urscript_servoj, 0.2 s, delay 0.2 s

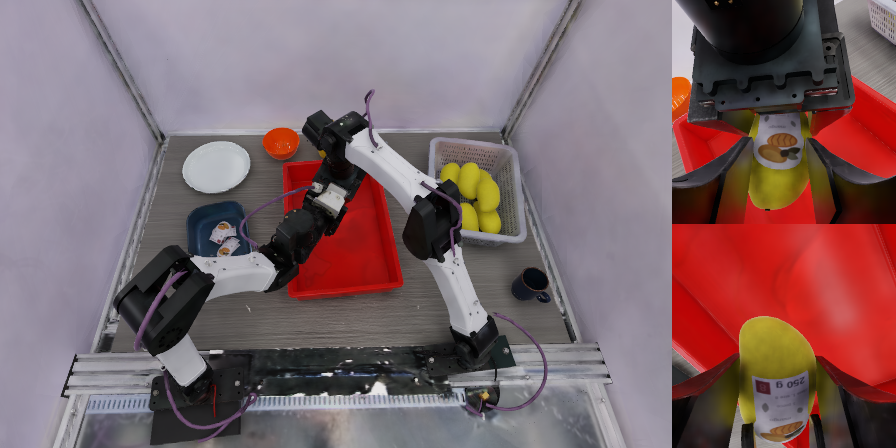R joints 34 132 134 -80 14 68, 401 -45 148, 29 -9 -95, -56 -82 -9, 53. L joints -50 98 47 46 -17 13, 360 -27 180, 84 -53 -10, -54 -81 -25, 41. Camera -162 21 923, 52 -6 -85, -11 -99 0
servoj([0.5874, 2.3119, 2.3406, -1.4028, 0.2463, 1.1873]) # right
rq_move(102) # right
servoj([-0.8670, 1.7138, 0.8168, 0.7967, -0.3039, 0.2279]) # left
rq_move(137) # left

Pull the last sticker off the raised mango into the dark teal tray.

servoj([0.5876, 2.3151, 2.3444, -1.4069, 0.2427, 1.1870]) # right
rq_move(216) # right
servoj([-0.8745, 1.6723, 0.8367, 0.7340, -0.3116, 0.2270]) # left
rq_move(255) # left
